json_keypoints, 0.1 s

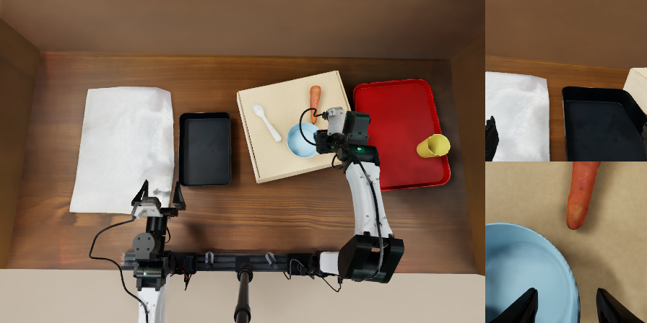R 412 -252 147, 46 20 -86, 16 -98 -14, 41. L 243 242 184, 100 -4 -8, -3 -99 12, 95. Camera 154 0 1056, 18 0 -98, 1 -100 0
{"right": {"points": [356.4, -276.0, 250.5, 406.8, -222.0, 151.2, 416.6, -281.2, 142.5]}, "left": {"points": [123.2, 246.9, 193.1, 241.0, 185.3, 190.3, 244.4, 299.3, 177.0]}}

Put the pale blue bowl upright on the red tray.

{"right": {"points": [362.6, -275.6, 229.6, 410.8, -223.9, 128.0, 418.7, -283.1, 119.5]}, "left": {"points": [123.2, 246.9, 193.1, 241.0, 185.3, 190.4, 244.4, 299.3, 177.1]}}
